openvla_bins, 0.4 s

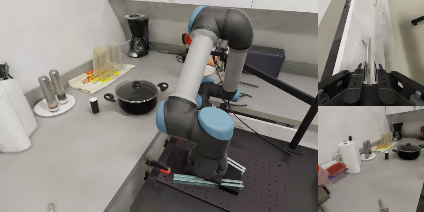R 423 101 1162, 80 46 40, -35 88 -30, 16. Camera 675, 0 -82 -58

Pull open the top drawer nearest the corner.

124 133 119 122 115 136 49
